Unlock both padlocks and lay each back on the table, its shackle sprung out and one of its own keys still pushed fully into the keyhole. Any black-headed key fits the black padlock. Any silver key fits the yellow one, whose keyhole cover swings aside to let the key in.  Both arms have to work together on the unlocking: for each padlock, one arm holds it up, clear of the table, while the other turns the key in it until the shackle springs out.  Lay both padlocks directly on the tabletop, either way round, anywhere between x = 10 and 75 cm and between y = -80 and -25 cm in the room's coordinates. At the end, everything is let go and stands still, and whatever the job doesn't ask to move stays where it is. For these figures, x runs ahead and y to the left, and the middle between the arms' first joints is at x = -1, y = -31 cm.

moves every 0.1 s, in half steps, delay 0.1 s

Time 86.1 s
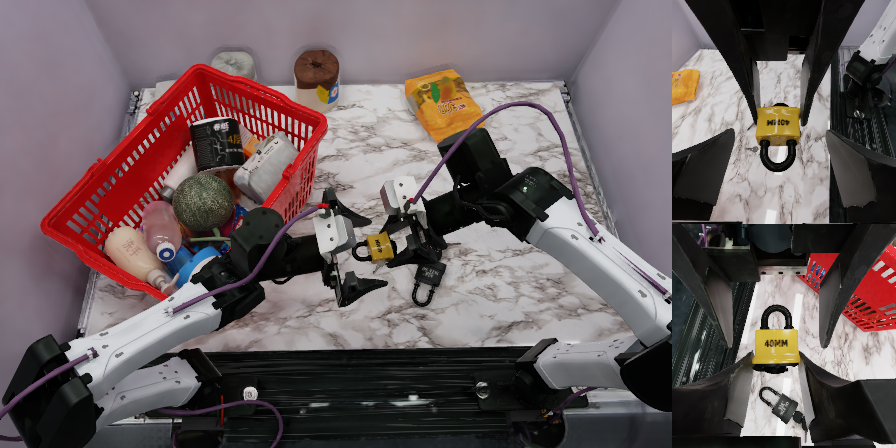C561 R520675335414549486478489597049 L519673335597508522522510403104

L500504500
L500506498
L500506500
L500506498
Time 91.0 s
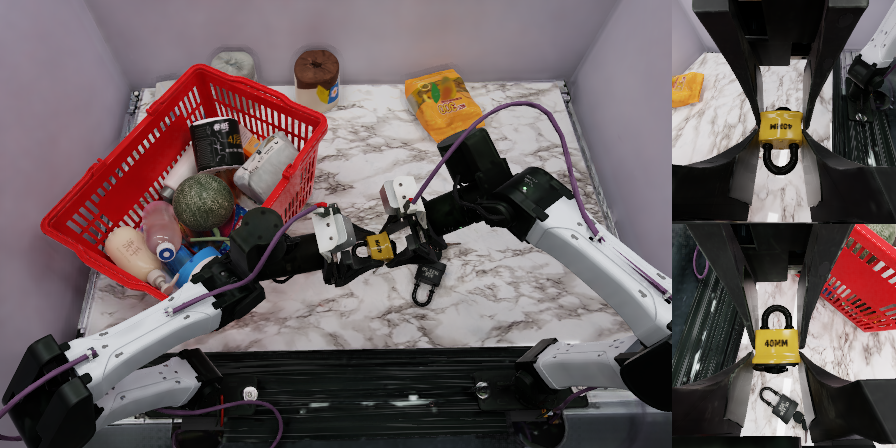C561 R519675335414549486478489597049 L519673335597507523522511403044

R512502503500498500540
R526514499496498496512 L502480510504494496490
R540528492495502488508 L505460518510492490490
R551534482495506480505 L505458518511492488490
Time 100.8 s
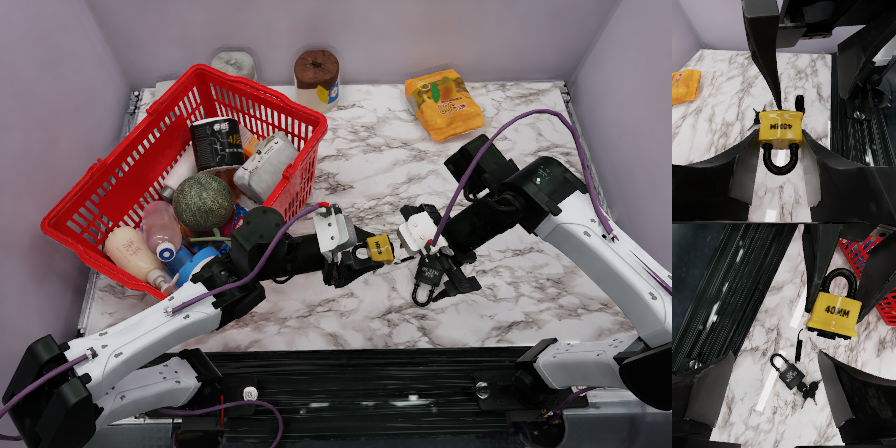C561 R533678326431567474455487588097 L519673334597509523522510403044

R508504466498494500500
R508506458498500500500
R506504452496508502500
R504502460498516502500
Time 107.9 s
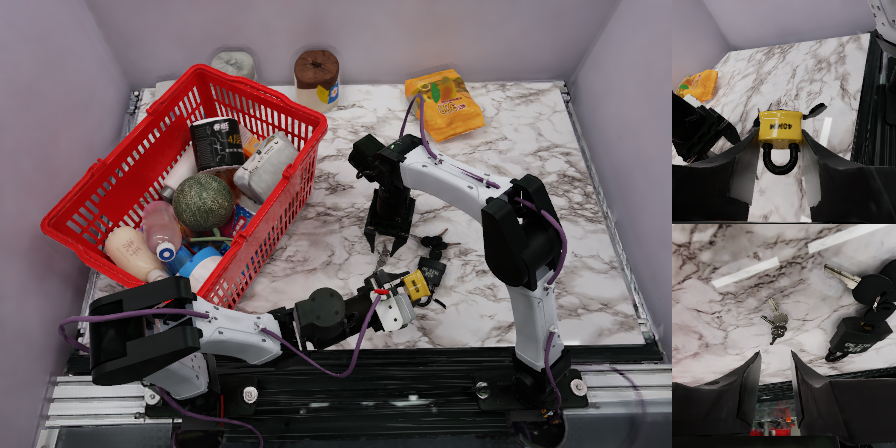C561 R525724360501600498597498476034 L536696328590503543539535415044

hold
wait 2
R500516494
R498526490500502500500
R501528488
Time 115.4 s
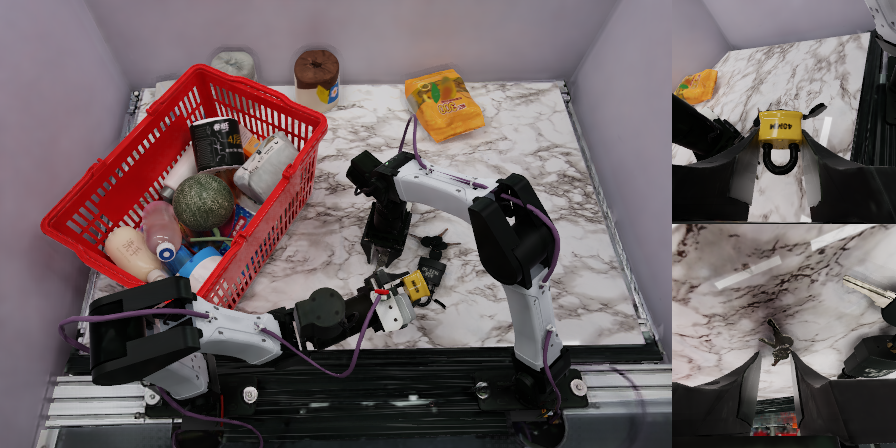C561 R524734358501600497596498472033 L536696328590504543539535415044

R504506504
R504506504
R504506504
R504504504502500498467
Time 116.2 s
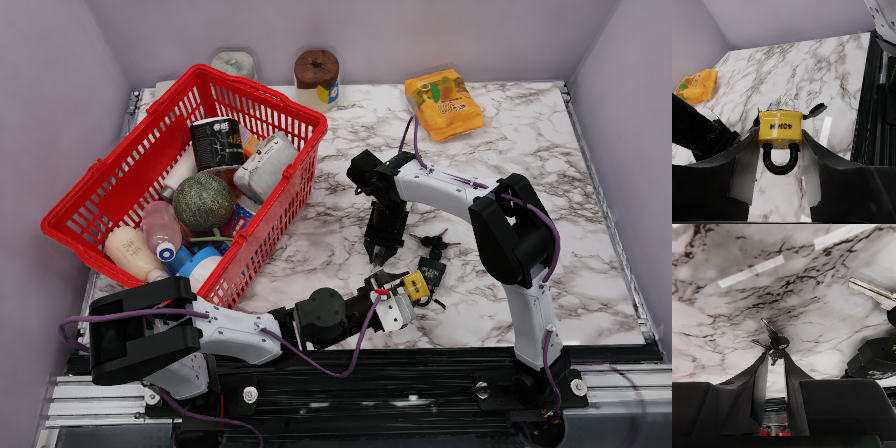C561 R523734359499600497596500472017 L536696328590504543539535415044

R510504500502500496483
R510506500
R510504500
R510504500
R510504500
R510504500
R510504500
R510478502 L496506506502498502490
R510452502 L491512512502494504490
R532420505504510510490 L483524519504490510490
R552388510507522526490 L475534529505486514490
R572376511512532547490 L468542537507482518490
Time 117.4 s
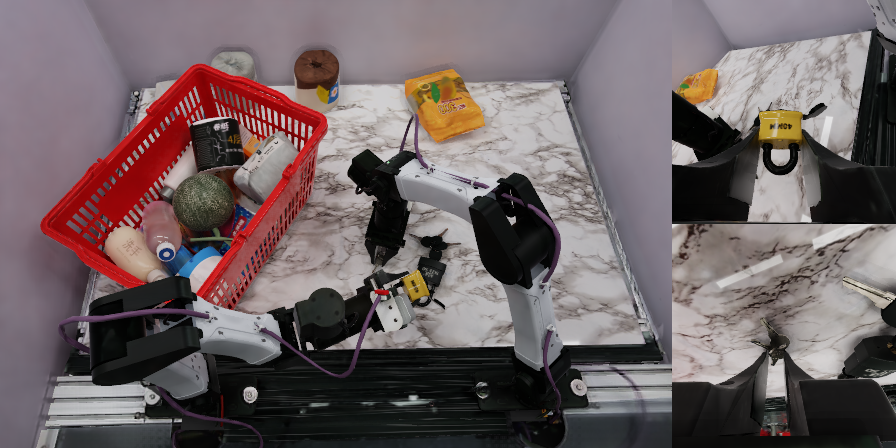C561 R525733359499600496595500470017 L536696328590504544539536415044

R578374506519538561490 L464548540507480520490
R564392495527534569490 L462550544507478522490
R549416486531530571490 L458552544507478524490
R513432475531522565490 L460550542507478522490
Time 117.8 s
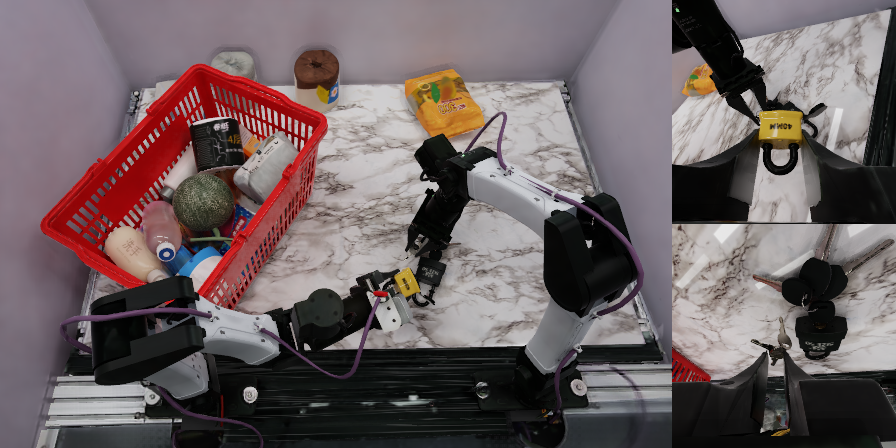C561 R542720358478598504584521450017 L532701331587509549542541419044

R483436469533516560490 L462546538505480522490
R453438478528506543490 L466540533503482518490
R439440483523502533490 L471532527503486516490
R446448500515500523490 L477526521503488512490
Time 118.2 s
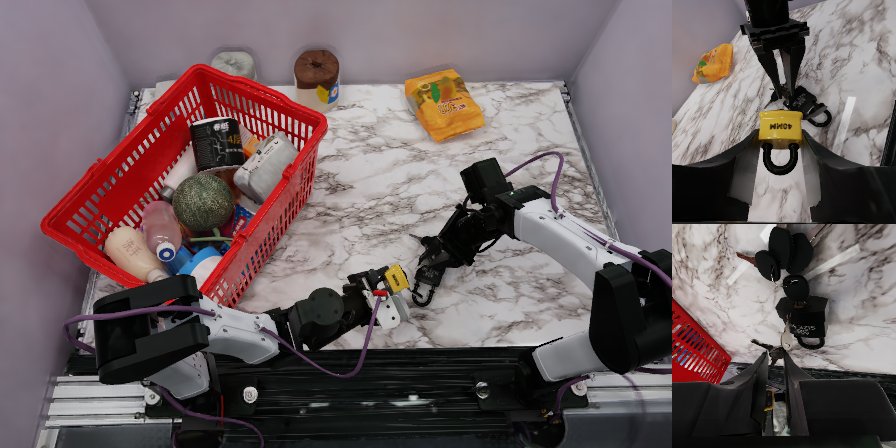C561 R544716351459589518571544445017 L528705335582514555544546423044

R462460502511500517490 L483522517502492510490
R480466503507500514490 L485520515502492508490
R484466503507500512490 L487518515500494508490
R486466503508498510490 L487518515500494508490
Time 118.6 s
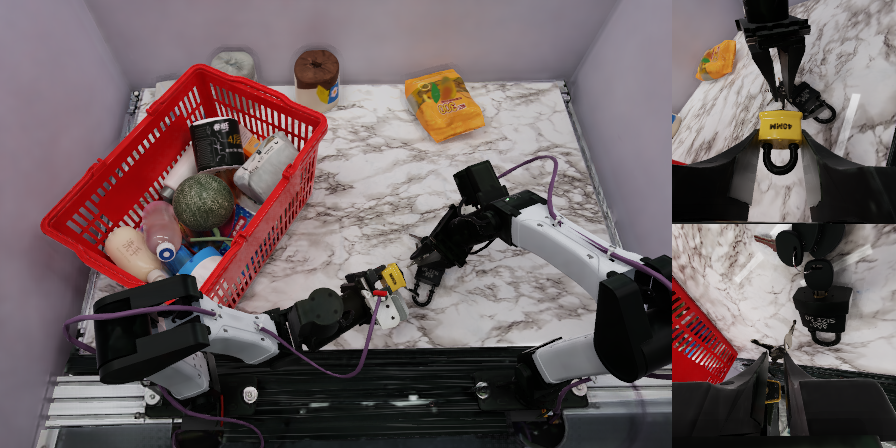C561 R541715351457588519570546445017 L528706335581514556544548424044

R484466501508498510490 L487518513500494506490
R488468503508498510490 L490516510500494506490
R490474504508498508490 L492512506
R492482504504498504490 L496504504
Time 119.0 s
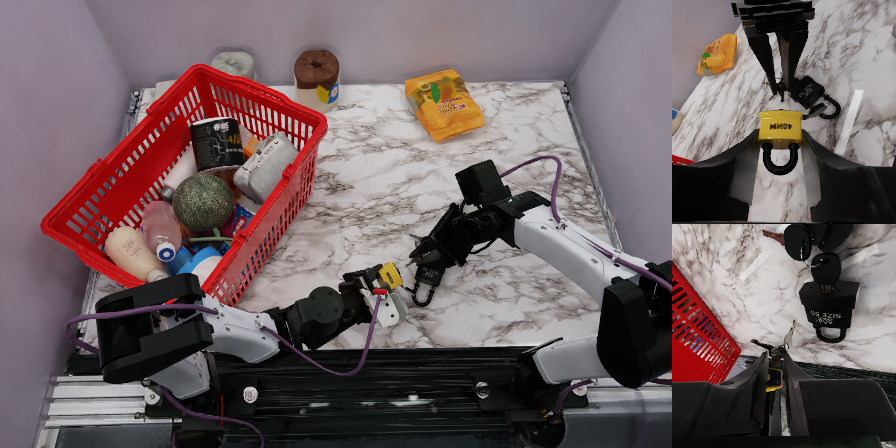C561 R540713351454586521568549446017 L526708337580517558545549425044

R496492504
R498496504
R498496504
R498498504
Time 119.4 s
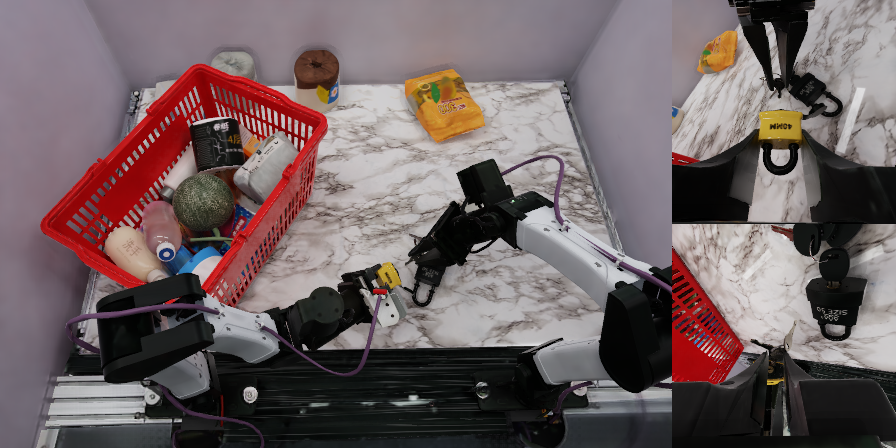C561 R540711351453585522568551447017 L526708337579517559545549425044

hold
R500504500
R502506498
R502506498
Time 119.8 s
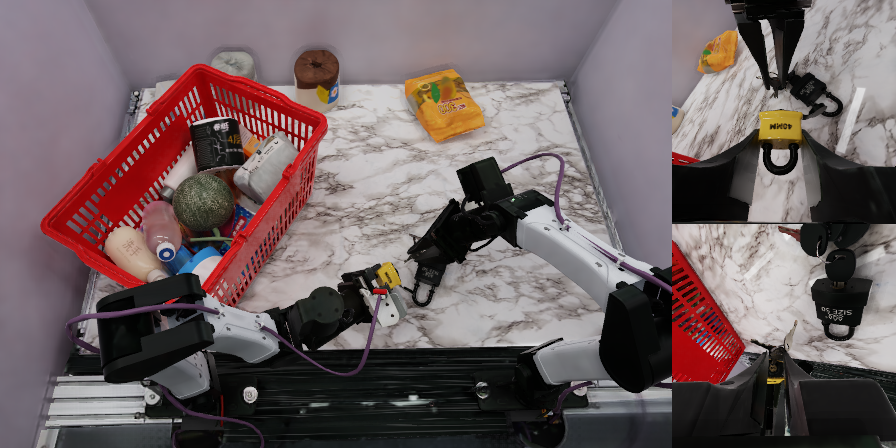C561 R539710351452585523568552448017 L526708337579517559545549425044

R502508498
R502506498
R502504498
hold
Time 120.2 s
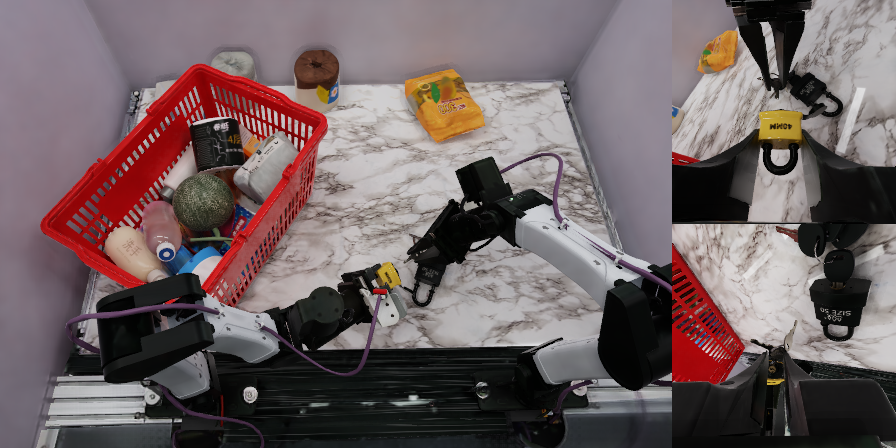C561 R539711351453585522568551447017 L526708337579517559545549425044

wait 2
R496502496500498502490
R488502491498496504490
R485504487498496504490
R481504485496496506490
R483506487496496506490
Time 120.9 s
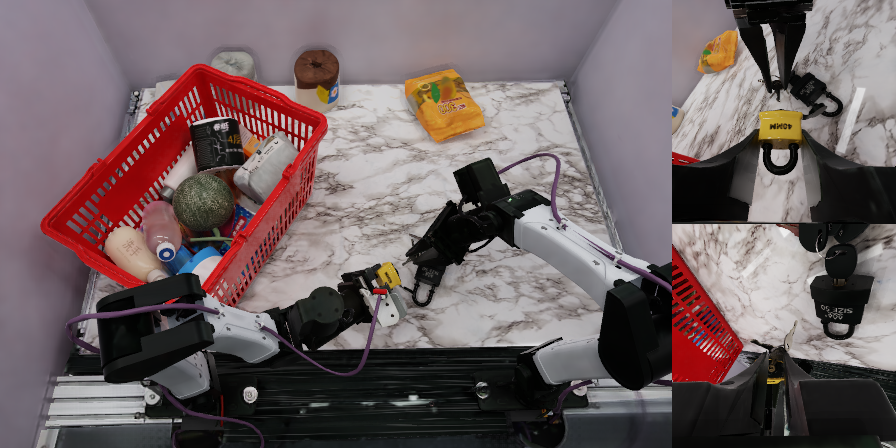C561 R538711350452585521569551448017 L526708337579517559545549425044

R484506489496496506490
R482508489494496506490
R482508489496496506490
R486506491496498506490
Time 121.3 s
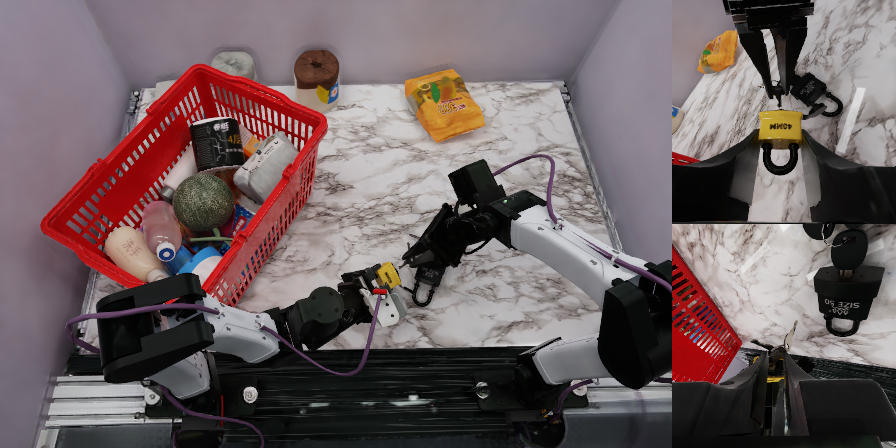C561 R536712348451585517569550448017 L526708337579517559545549425044

R490504496498498506490
R494502498
R496504500
R496504500
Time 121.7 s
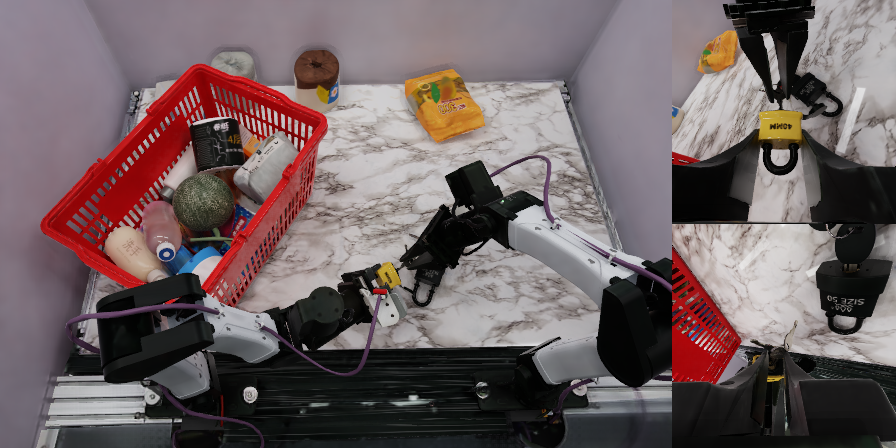C561 R535712348450585517569550448017 L526708337579517559545549425044

R496504500
R498504500
R500504498
R500506496
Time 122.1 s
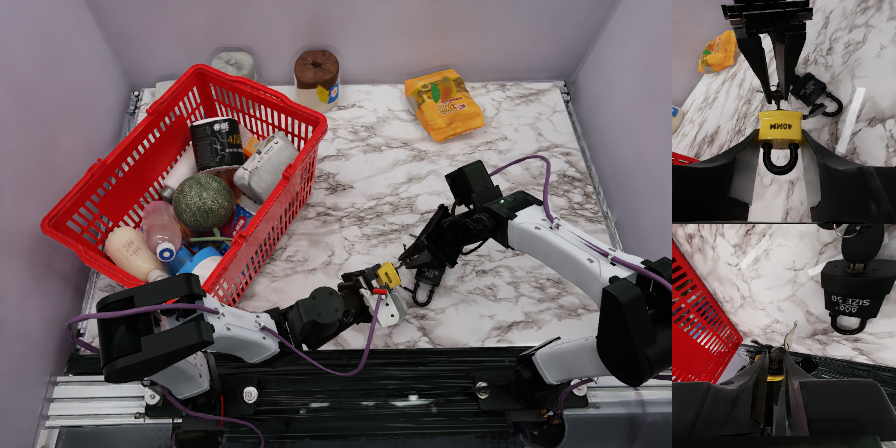C561 R535711348449584517569552449017 L526708337579517559545549425044

R500506496
R502504496
hold
hold
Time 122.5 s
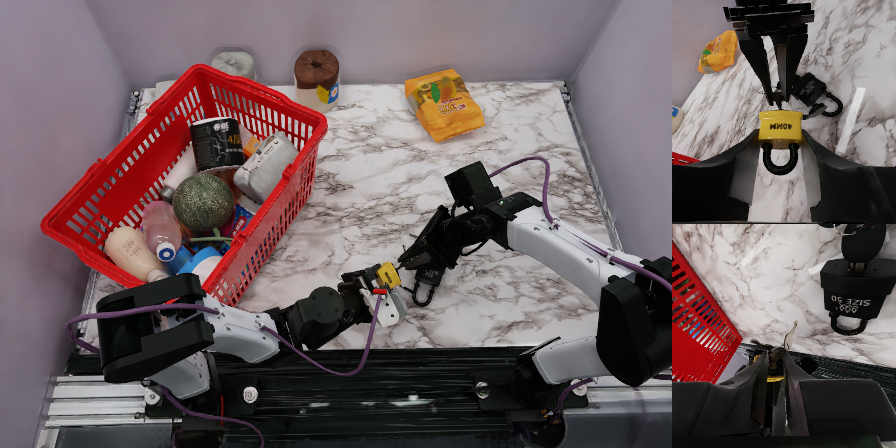C561 R534712348449584516569552449017 L526708337579517559545549425044

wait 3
R498494498504504494490
R496488496506508490490
R496486498506508490490
R498484498508508492490
R498486498506506496490
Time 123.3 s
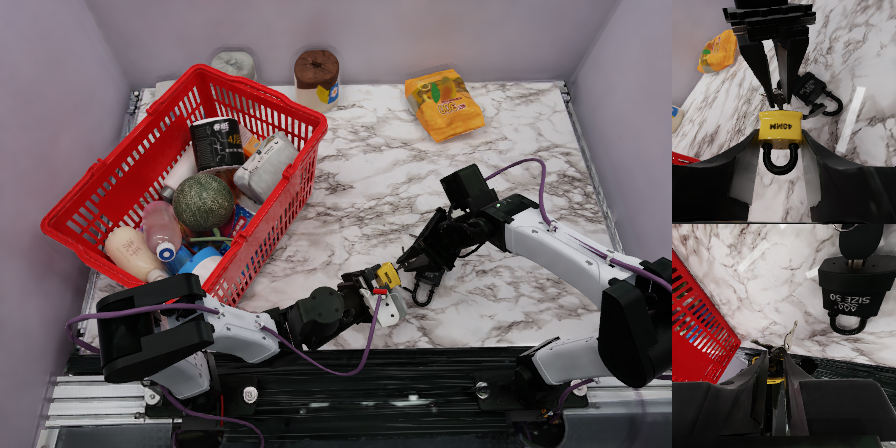C561 R534712347452586518569550448017 L526708337579518559545549425044

R496490496
R496494496
R496498494
R498494494
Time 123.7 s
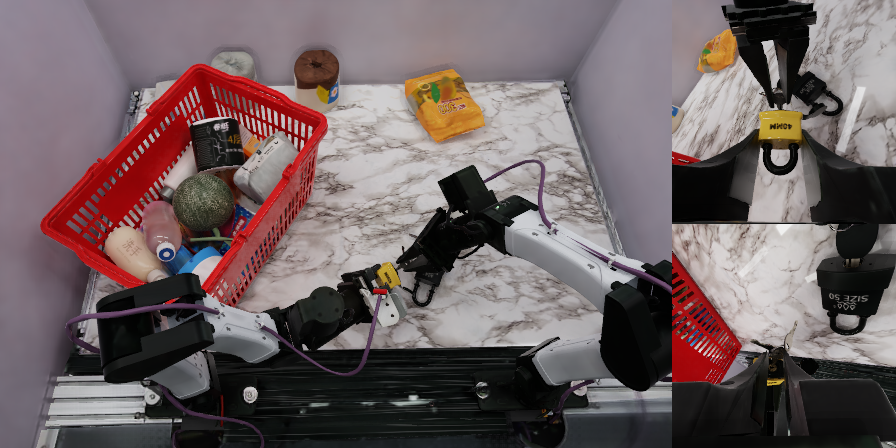C561 R534713347454587520569549447017 L526708337579518559545549425044

R498488492 L502496500
R498478494 L502496500
R498472494
R494478500 L502496500
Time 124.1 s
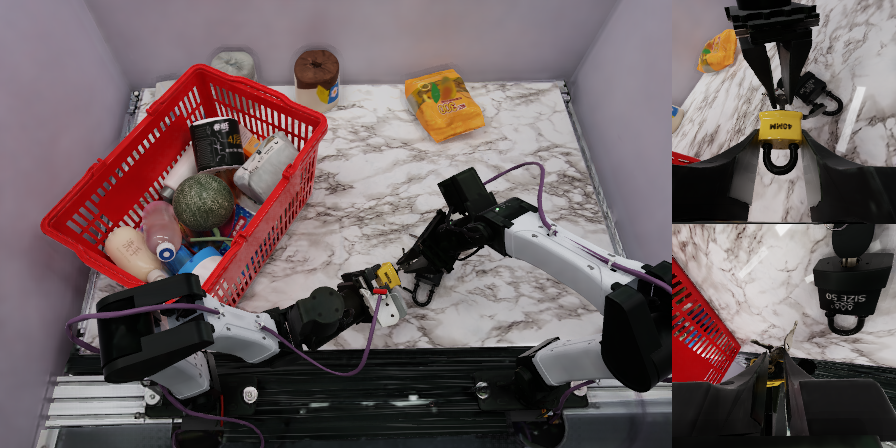C561 R534713347454587520569549447017 L526708337579518559545549425044

R490482504
R488488503
R488494501
R490492500
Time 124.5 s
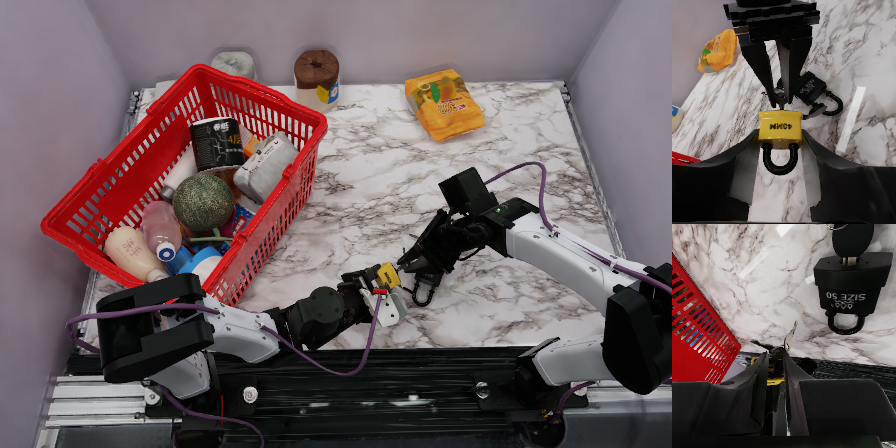C561 R534713347454587520569549447017 L526708337579518559545549425044

R492488498
R490486496
R490484496
R490484496
R488484493
R488484493
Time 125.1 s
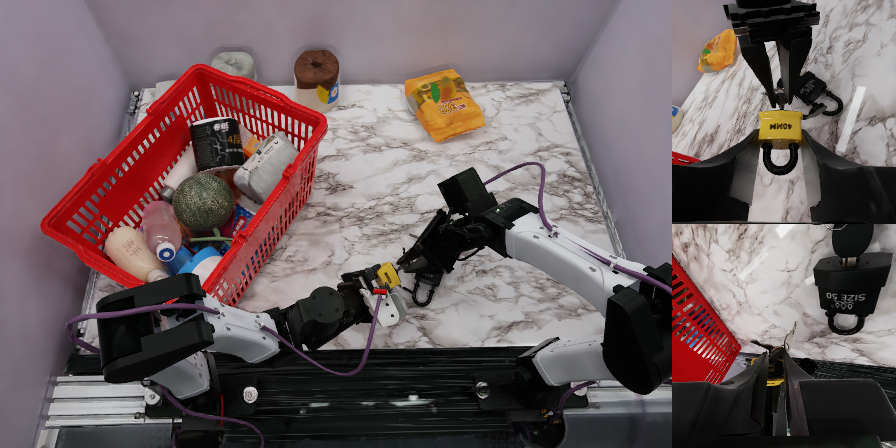C561 R534713347455587521569549446017 L526708337579518559545549425044

R488484493
R488484493
R488484493
R488484495502496504490
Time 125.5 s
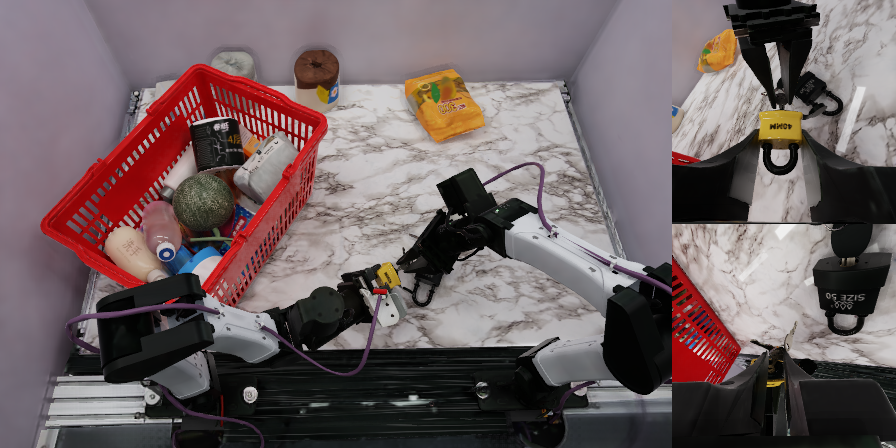C561 R534713347456587521569548446017 L526708337579518559545549425044

R490484496500496506490
R490484496500496506490
R490484496500496506490
R490486496500496506490
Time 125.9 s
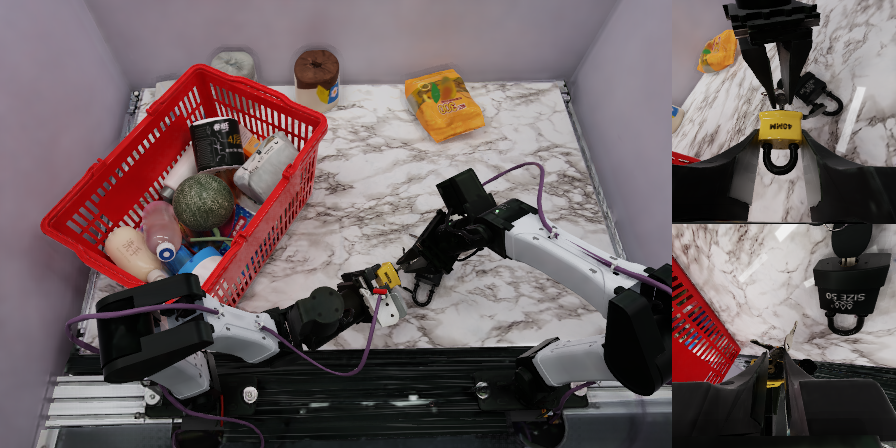C561 R534713347456587522569548447017 L526708337579517559545549425044

R490488496500496506490
R490490496498496506490
R490490496498496506490
R492490494500496506490
R492492494500498506490
R492490494500498506490
R492488494500498506490
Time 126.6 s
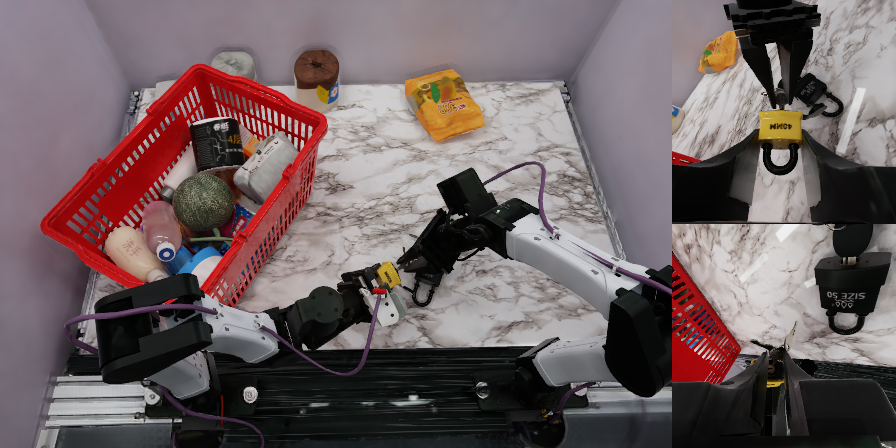C561 R534712347456587523569549447017 L526708337579517559545549425044

R492490494500496506490 L500504500
R492490494500496506490 L500506500
R492490494500496506490 L500508500
R492488494500496506490 L500508500
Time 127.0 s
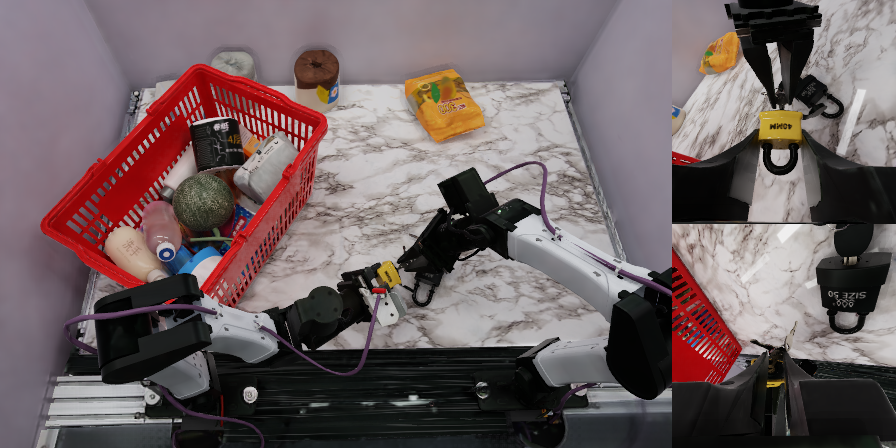C561 R534711347456587523569550447017 L526707337579516559546549426044

R492488494500496506490 L500508500
R492488494500496508490 L500508500
R490488494500496508490 L500510500
R490488494500496508490 L500510500
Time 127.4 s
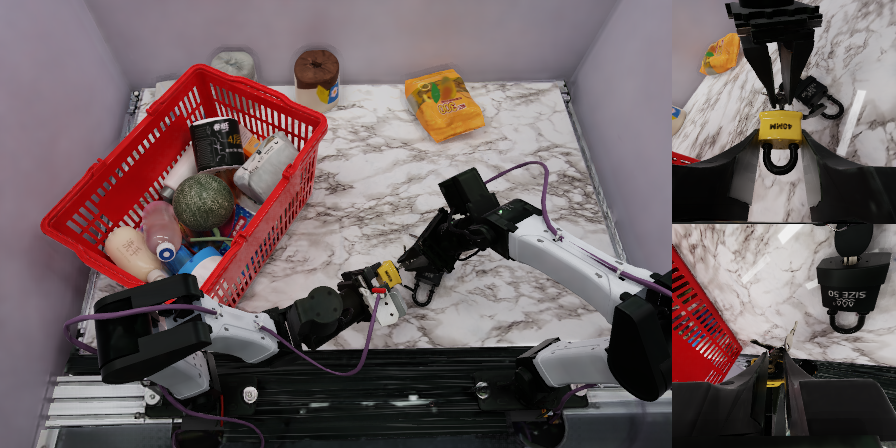C561 R534711347456586524569550448017 L526707337579516559546549426044

R490488494500496508490 L500510498
R490488494500496508490 L500512498
R490490494498496508490 L500512498
R490492494498496506490 L500514498
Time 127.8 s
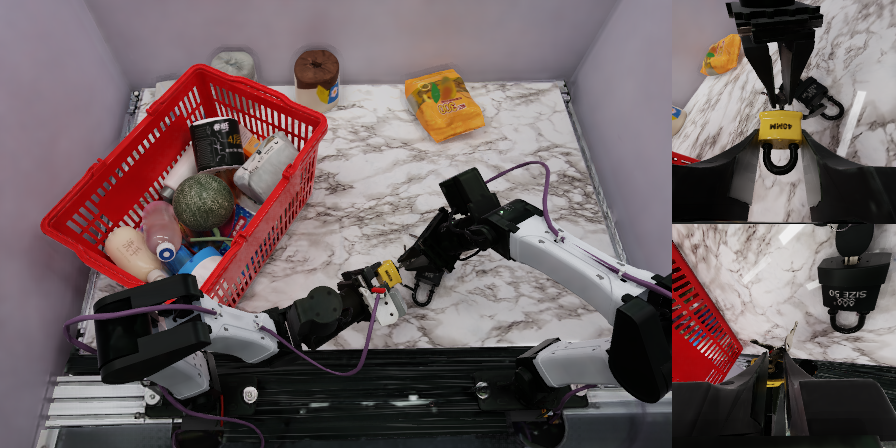C561 R534710347456586525569550448017 L526706338579515559546549426044

R488496493496496506490 L500514498
R488498493496496506490 L500514498
R488502493494496506490 L500514498
R488504493492496504490 L500512500
R488504493492496504490 L500514500
R488504493492496504490 L500514500
R488504493494496504490 L500514498
R488504493494496504490 L500514498
R488504493494496504490 L500514498
R488504493492496504490 L500514500
R488504493492496504490 L498514500
R488504493494496504490 L500514500
R494504498494496504490 L500514498
R500506502494496502490 L500514498
R506506504496498502490 L500514498
R510506508 L498514500
R510506508 L498514500
R512506509494496502490 L500512500
R513506513492496502490 L500512498
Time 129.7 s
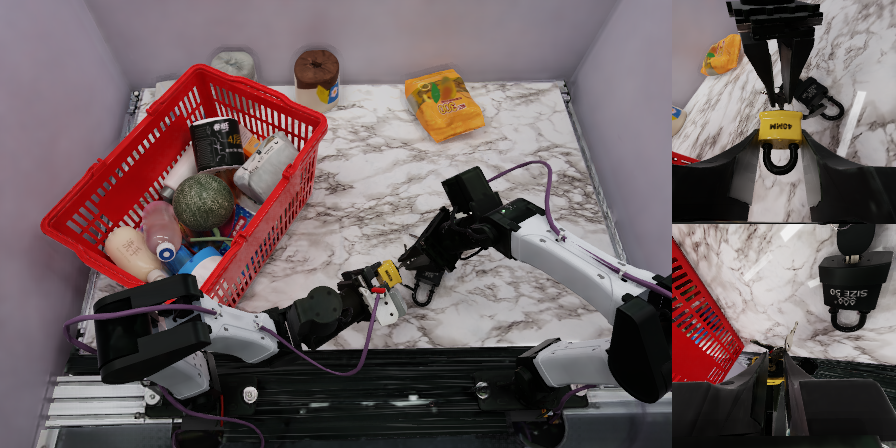C561 R535710347454585523568551448017 L526706338579515559546549426044

R510506510492496500490 L500512498
R512512511494498496490 L496514500
R514514511498500494490 L494516502
R513512513 L494514502
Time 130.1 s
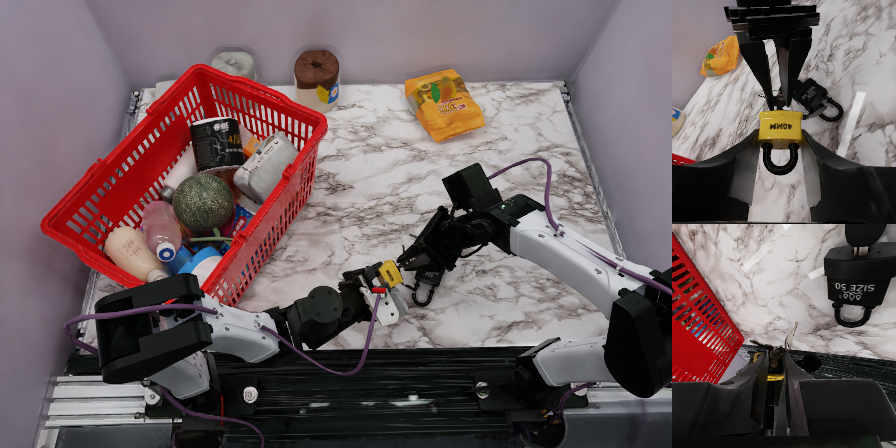C561 R534709346451585519568551448017 L526706337580515559546548426044

R513512513 L496514500
R513512513 L496512498
R513512513 L496512498
R513510513 L496512500
R513508513500502494490 L494510502
R512506511502504494490 L494508500
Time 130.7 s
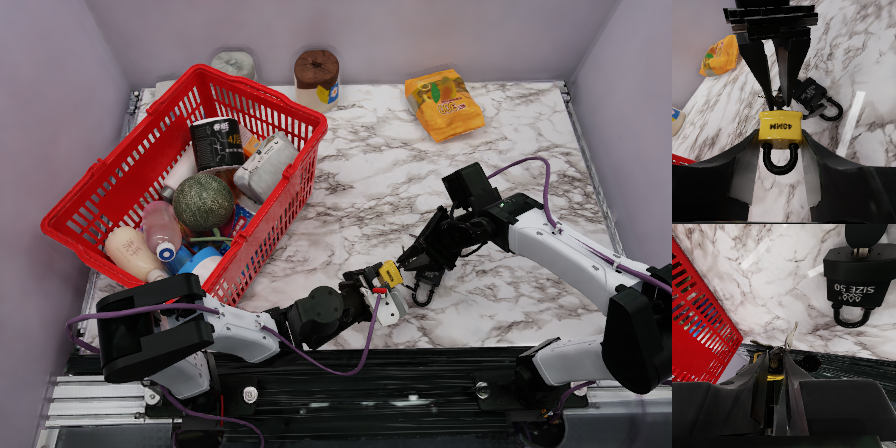C561 R534710346450585517569551448017 L526707337580515559546549425044

R510504508504504494490 L496508500
R508504506504504496490 L496506500
R506502506502504496490 L496506500
R504500504 L496504500
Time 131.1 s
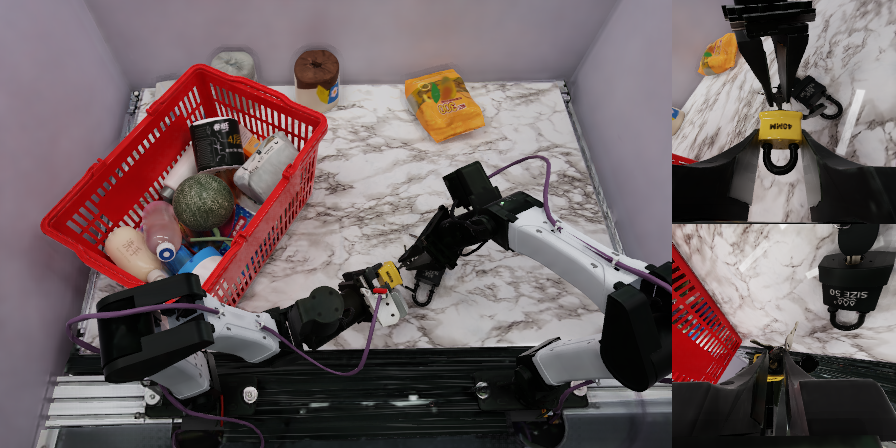C561 R535710347452586518569550448017 L526708337579517559545549425044

L500494500
L502484502502500492490
L504482502502500492490
L504482500502500492490
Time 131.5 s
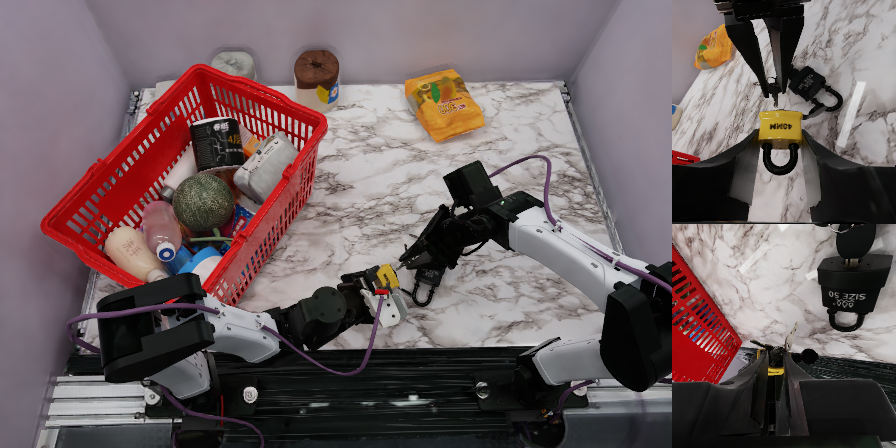C561 R535711348452586518569550448017 L525710337578521559543550425044

L504482500502502492490
L504482500502502492490
L502486500502500492490
L502490498
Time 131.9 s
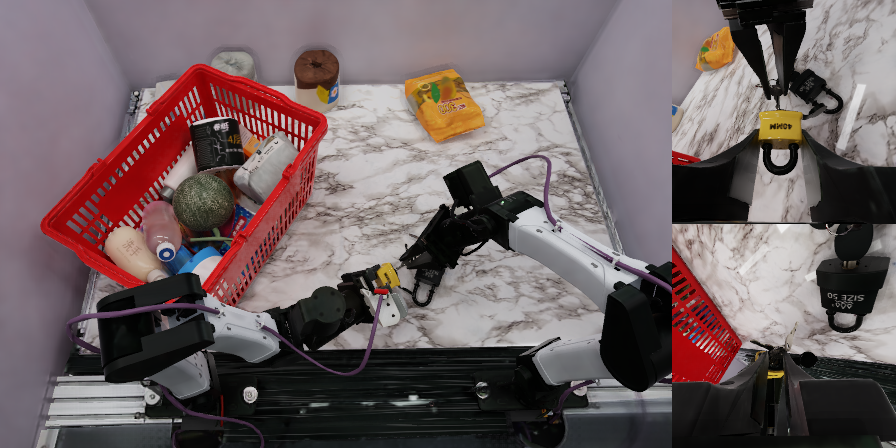C561 R535711348453586519569549448017 L526709337579519559545549425044

L502494498
hold
L498504500
L498506498
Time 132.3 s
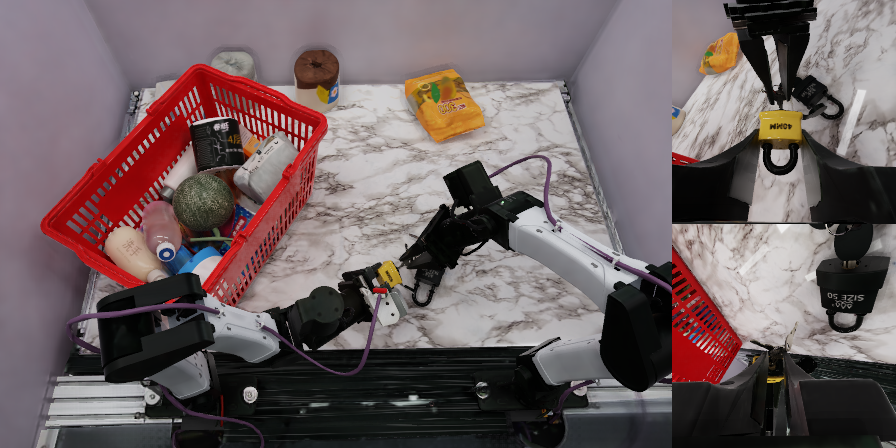C561 R535711348453586519569549447017 L526707338579516559546549426044

L498504498
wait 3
R498502500502498500490
R496502498504498498490
R494502498
R494504500504498498490
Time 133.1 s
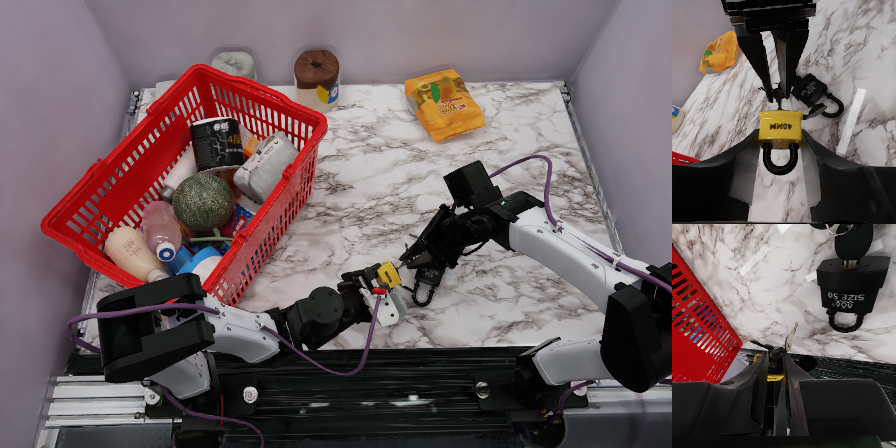C561 R535710348453586520569550448017 L526708337579516559546549426044

R494504500
R496506502
R498504502
R498504502
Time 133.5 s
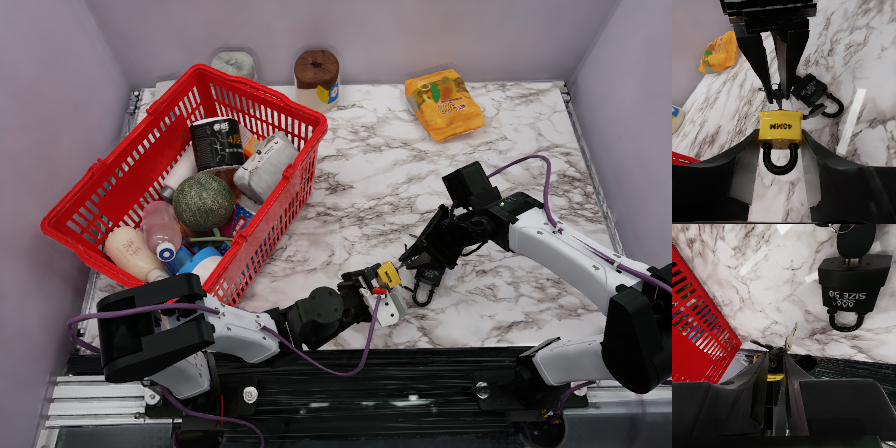C561 R535710347453586520570550448017 L526708337579516559546549426044

R498504502
R498504502
R498504502
R498504500
R500506500
R500506498
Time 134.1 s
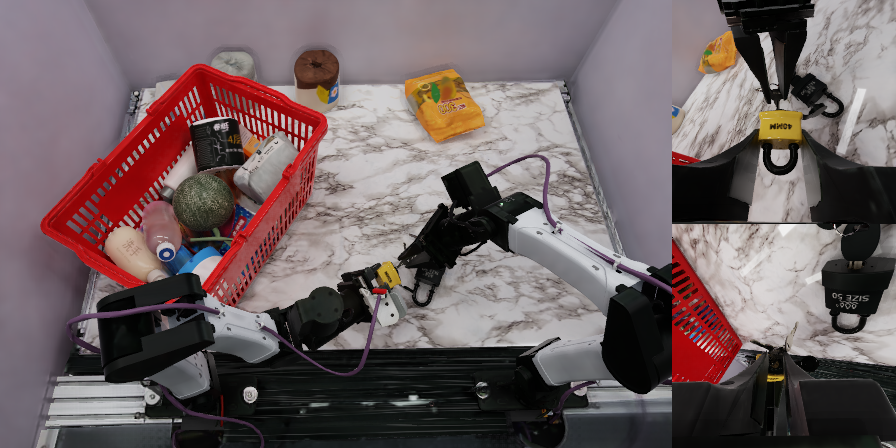C561 R534710348453586521570551450017 L526708337579517559545549426044

R502506498
R502506496
R502506496
R502506496
R502504498
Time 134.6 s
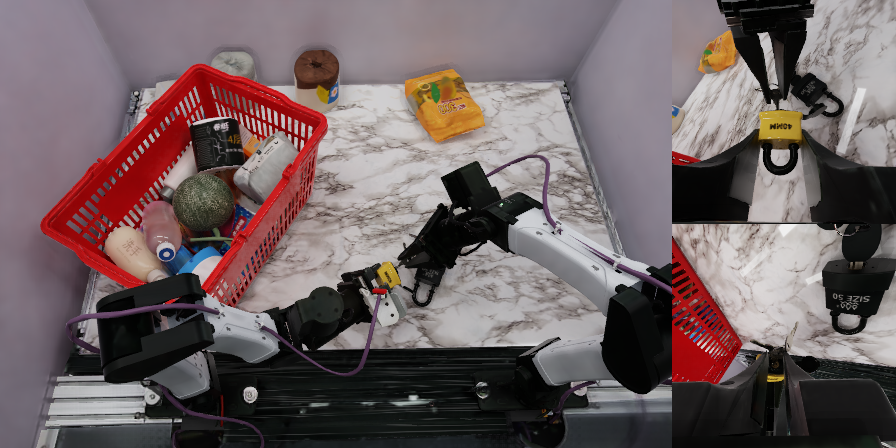C561 R534710348453586521570551449017 L526708337579517559545549426044

R502504498
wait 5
R498500500500498498490
R496500498
R494502498502496498490
R492500496
R492500498
R492500498
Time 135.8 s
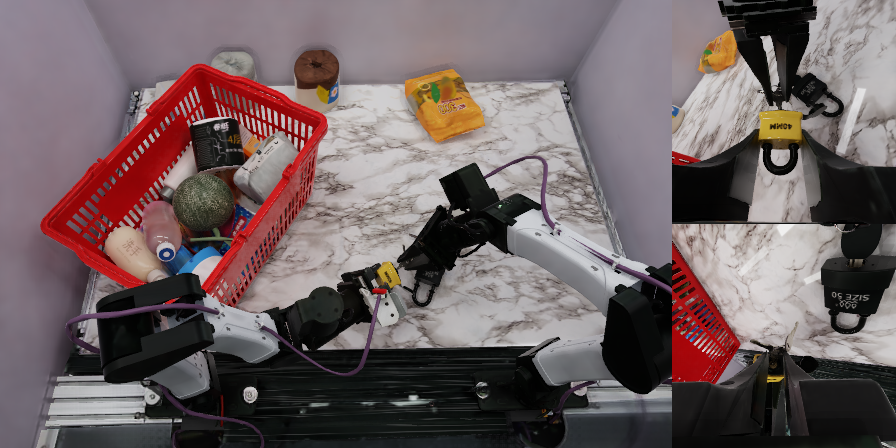C561 R534711347454586520571550450017 L526708337579517559545549426044

R494500500504496498490
R492500500
R494498500502498500490
R496498500500498502490
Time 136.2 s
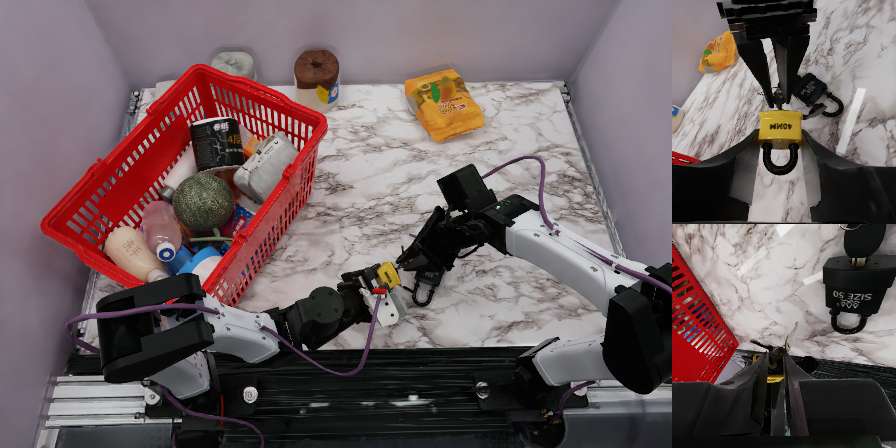C561 R533711347454586521572550451017 L526708337579517559545549425044

R498498500
R498500498500498500490
R496498500
R494496502502498502490
R494498500
R494498498
R494498498500496502490
R494498496
R494498498
R494498498
R494498498
R494498498
R494498498
R494498498
R496496498
R496496498
R498496500
R498496500
R498496500
R498496500
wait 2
